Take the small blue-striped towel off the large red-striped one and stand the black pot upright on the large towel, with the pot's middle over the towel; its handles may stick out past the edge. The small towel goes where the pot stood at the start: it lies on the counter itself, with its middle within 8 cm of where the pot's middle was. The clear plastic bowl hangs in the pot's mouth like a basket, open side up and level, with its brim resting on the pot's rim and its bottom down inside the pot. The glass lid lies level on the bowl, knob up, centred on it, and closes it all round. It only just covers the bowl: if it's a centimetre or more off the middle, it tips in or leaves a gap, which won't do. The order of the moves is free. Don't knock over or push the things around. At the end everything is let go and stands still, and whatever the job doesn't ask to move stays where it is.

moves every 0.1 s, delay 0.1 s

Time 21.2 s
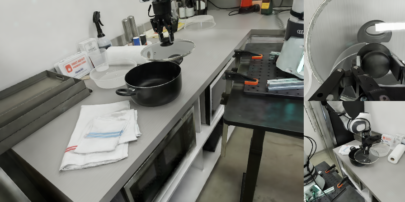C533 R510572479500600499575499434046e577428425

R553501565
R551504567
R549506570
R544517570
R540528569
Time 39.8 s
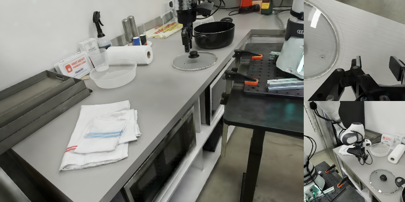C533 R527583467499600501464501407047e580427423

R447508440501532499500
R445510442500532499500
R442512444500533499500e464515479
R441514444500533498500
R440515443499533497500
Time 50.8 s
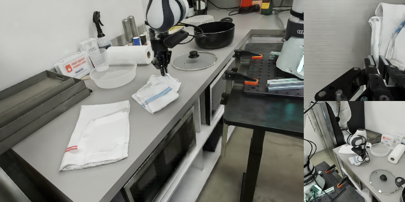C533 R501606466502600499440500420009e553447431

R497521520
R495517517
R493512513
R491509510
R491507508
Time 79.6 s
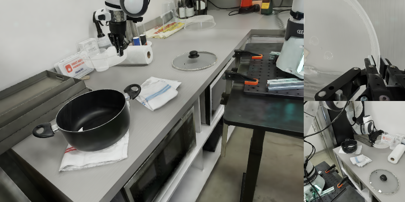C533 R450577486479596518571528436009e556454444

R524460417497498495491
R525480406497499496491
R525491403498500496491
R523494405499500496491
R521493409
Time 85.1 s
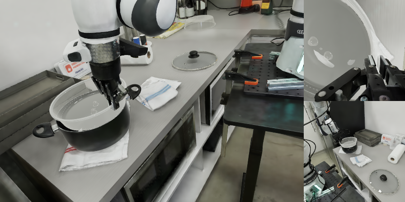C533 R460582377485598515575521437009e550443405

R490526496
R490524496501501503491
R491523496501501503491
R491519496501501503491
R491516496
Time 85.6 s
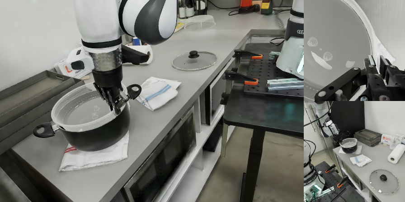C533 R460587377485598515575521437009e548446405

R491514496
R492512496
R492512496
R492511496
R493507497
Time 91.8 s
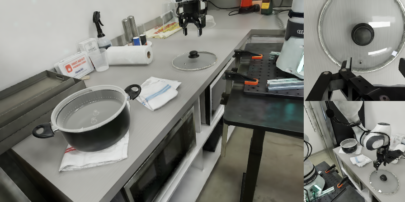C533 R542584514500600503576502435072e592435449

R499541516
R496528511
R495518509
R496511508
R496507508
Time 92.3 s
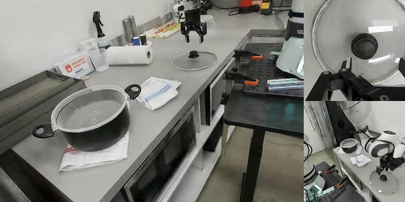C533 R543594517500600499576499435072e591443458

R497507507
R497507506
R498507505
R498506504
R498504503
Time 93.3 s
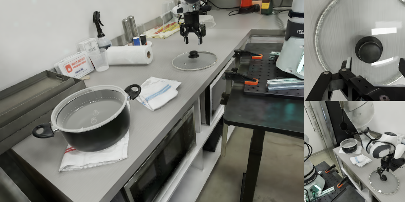C533 R542596519500600500576500435072e589445459

R501498499
R501498499
R501498499
R501498499
R501498499
R501498499
R501498499
R501498499
R501498499
R501498499
hold
R501499498
R501500498
R501500498
R501500498
hold
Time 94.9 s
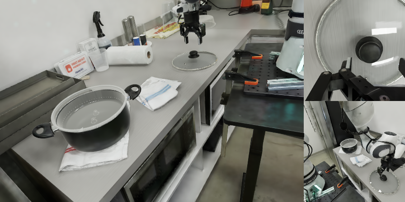C533 R542596519500600500575500434072e589445459

hold
R500508501
R499517502
R499526503
R497534504
R495535505
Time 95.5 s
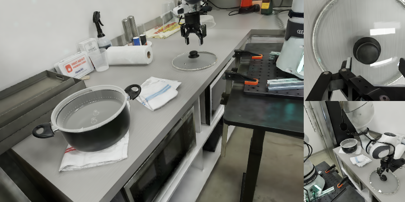C533 R543597519501600500576499435072e589445460

R494534507
R493529509
R493524510
R493518510
R493514510
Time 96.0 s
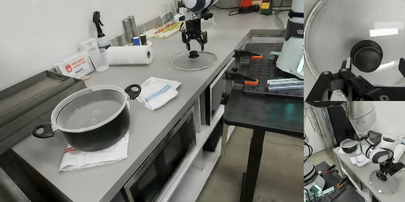C533 R544605518501600499576499435072e588450463

R493511509
R494510509
R494510508
R494510508
R495510507
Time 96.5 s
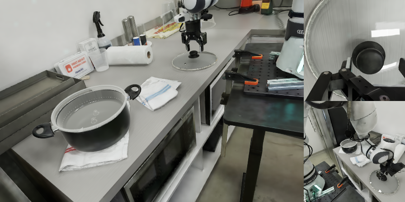C533 R543606518501600499576499435072e587451464

R496508505
R498505503
R499501502
R500499500
R501497499
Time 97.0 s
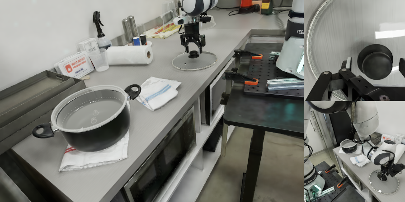C533 R542609520500600500576500434072e586454466

R501497499
R501498499
R501498498
R501498499
R501498498
R501498499
R501498498
R501498498
R501498498
R501498498
R501498498
R501498498
R501498498
R501499498
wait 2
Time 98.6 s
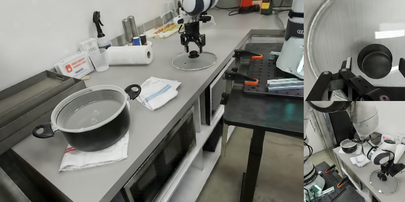C533 R542608520500600500576500434072e586453466

hold
hold
R500500501500500501460
R500500501500500501460
R500500501500500501460
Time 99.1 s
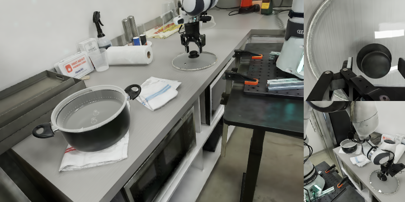C533 R542608520501600500576500434065e586453466

R500500501500500501460
R500500501500500501460
R500500501500500501460
R500500501500500501460
R500500501500500500460
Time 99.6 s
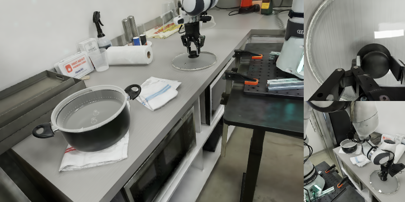C533 R542608520501600500575500434046e586453465

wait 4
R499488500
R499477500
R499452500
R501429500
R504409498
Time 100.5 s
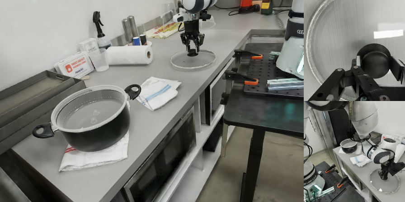C533 R541604521499600501575501434046e588450463

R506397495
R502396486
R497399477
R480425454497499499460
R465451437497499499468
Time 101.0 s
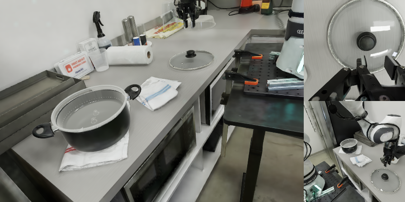C533 R539570522499600503575503434028e594433447

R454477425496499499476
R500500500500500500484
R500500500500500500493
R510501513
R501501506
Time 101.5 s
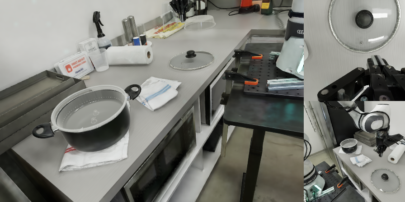C533 R531561510499600503577503436000e594427435

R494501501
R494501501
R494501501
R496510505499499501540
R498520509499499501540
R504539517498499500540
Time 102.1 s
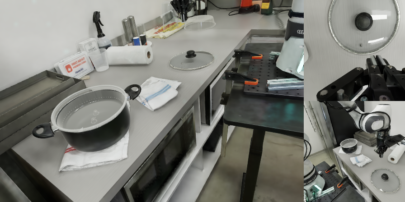C533 R532561511499600504576503435007e594428437

R508556524497500500540
R510569530496500499540
R509577533496500500540
R505572530497500500535
R502564525498499500526
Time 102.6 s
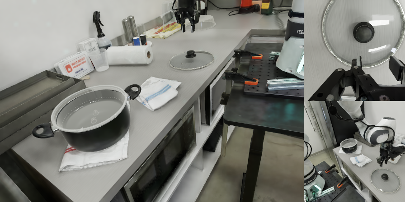C533 R537579517499600501576501435050e592435449

R498549519499499499517
R496537514500499499509
R495522511
R496513509
R498507508
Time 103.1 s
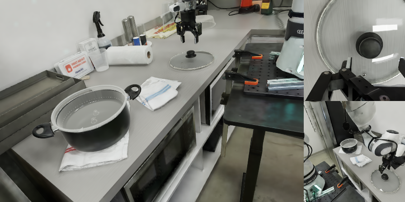C533 R538594521498600499576500435072e589446460

R499505507
R500505506
R500505505
R500505504
R499504502
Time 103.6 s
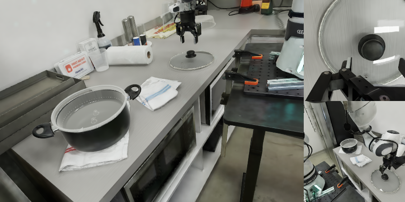C533 R537595523499600500577501436072e589446461

R500503501
hold
hold
hold
hold
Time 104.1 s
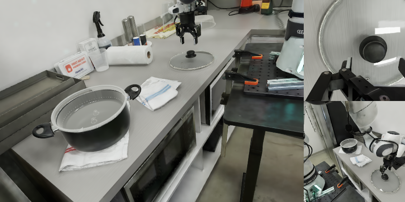C533 R537596523499600500576500435072e588448462

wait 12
R502507498
R504515498
R505523497
R505530497
R501531499
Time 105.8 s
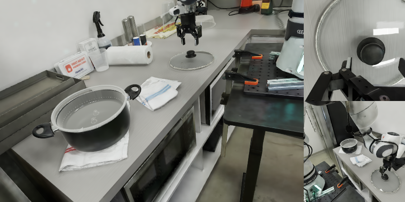C533 R539599523501600499576499435072e588449462

R498529501
R495524504
R494520506
R494515507
R494511507
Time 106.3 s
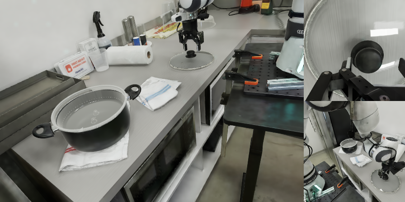C533 R540606521501600498576498435072e587452465

R494509507
R494507506
R494507506
R496507504
R497506503
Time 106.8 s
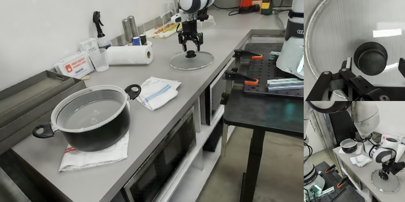C533 R539607522500600499576499435072e586454466

R499503502
hold
hold
hold
hold
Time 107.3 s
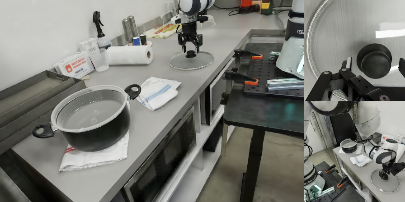C533 R539609523499600500576500435072e586455467

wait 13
R501499499500500500460
R501499498500500500460
R501500498500500500460
R501500498500500500460
R500500499500500500460
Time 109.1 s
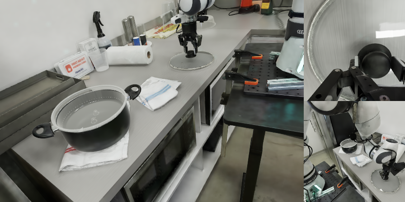C533 R539608523499600500576500435048e586455467

R500500499500500500460
R500500500500500500460
R500500500500500500460
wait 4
R500488500
R500476500
R500452500
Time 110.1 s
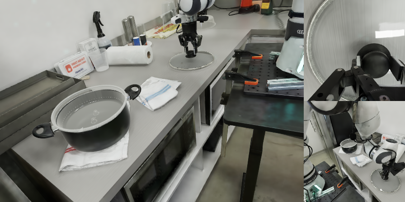C533 R539608522500600500576500435046e586454466

R499429500
R500408500
R502397498
R498395490
R494399482
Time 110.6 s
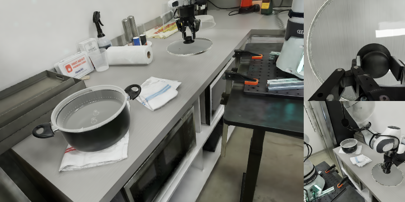C533 R538585524500600501575501434046e591442456

R477422461
R462444444498498501490
R450468431497498501490
R444483425
R441490425
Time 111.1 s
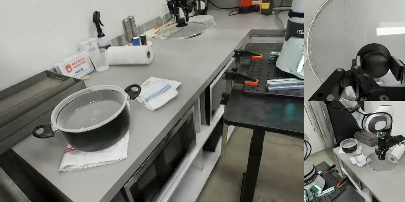C533 R527563509501600501577500436046e592429439

R441491429
R440489432
R439488435500502503490
R438488435500502503490
R437488436500501503490
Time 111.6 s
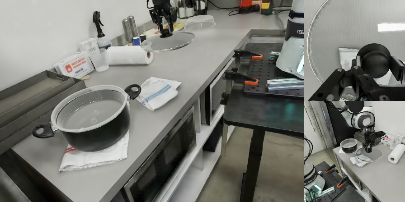C533 R506563480502600499577498436046e586427432

R436489436
R434490438
R431491439
R427492440
R426494439
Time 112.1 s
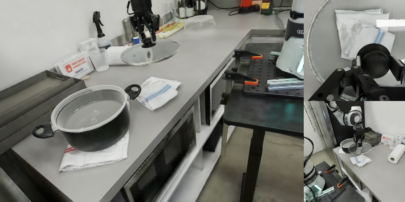C533 R487561452500600501577500436046e579428427

R426495438
R425496438
R425496437
R424496437
R424497437
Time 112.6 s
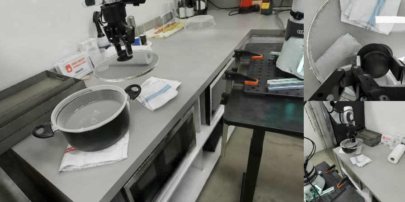C533 R465561426499600501577501436046e567434425

R424498438
R425501439
R433507448
R441512457
R454516474
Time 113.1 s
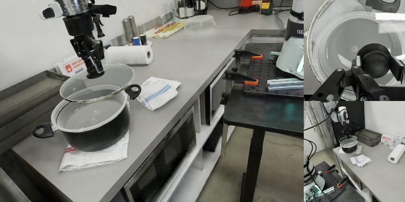C533 R445561401498600500577501437046e552444421

R465518487
R475512498
R481505503
R485499504
R487495503
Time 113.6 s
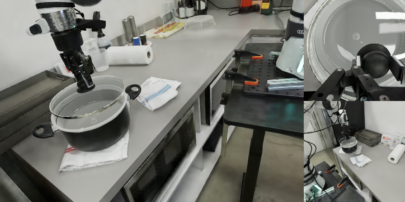C533 R438568395499600499577500436046e544452419

R488494502
R489495501
R489496501
R491497501
R494498501
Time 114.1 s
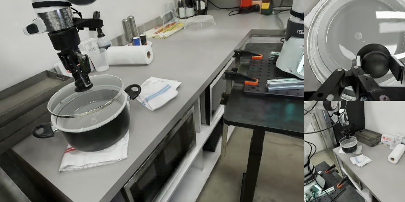C533 R436567395500600500576500436046e543454419

R497499501
hold
hold
hold
hold
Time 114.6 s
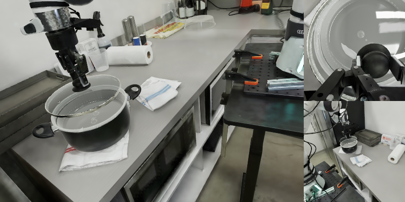C533 R434567396500600500576500435046e542455419

R501506499
R500514500
R500519500
R499522500
R497521500
R494518500
R492515499500500503490
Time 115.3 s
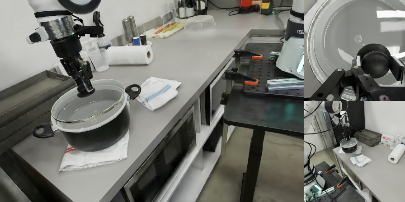C533 R436573396502600500576498435046e541457419

R492512500500499503490
R492510499500499504490
R493509500500500504490
R493506500500500504490
R494504500500500503490
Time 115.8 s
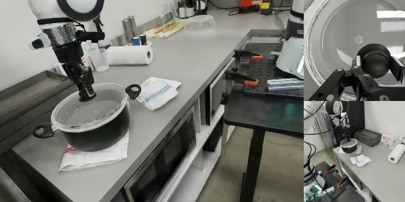C533 R436577396502600499576498435046e540459419

R494503500500500503490
R494503500500500503490
R494503500500500503490
R495502500
R497502500
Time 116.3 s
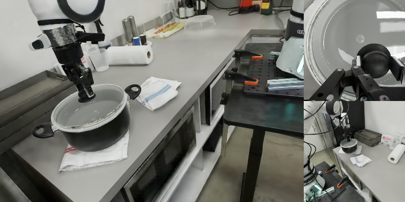C533 R435577396501600499576499435046e539460419

hold
hold
R499501500500500501539
R499501500500500501539
R500500500500500501539
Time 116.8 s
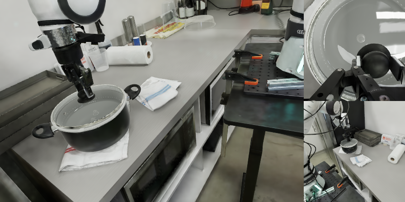C533 R434577396500600499577500436049e539460419

R503502500500501499532
R506503500500501498523
R506503500500500498515
R506503500500500498506
R506503500
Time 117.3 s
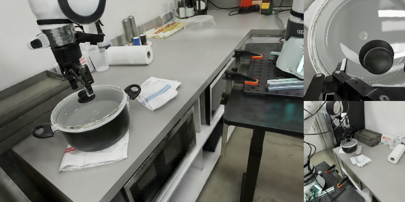C533 R433577396498600499576501435085e539460419

R506502500
R505501501
R504500501
R503500501
hold
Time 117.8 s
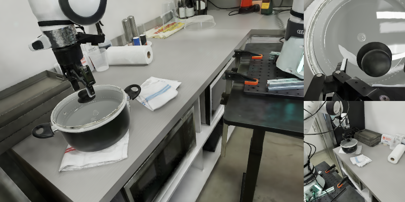C533 R434578396499600499576500435084e539460419

hold
R500488500
R500477500
R500454499
R500433498
R501421498
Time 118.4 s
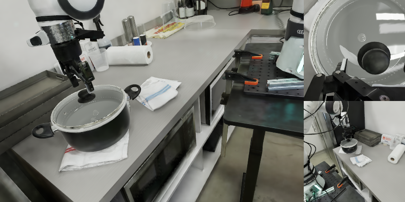C533 R434575396500600500576500435084e540459419

R502417497
R503431497
R502447496
R502470496498498499500
R500486496497497499500
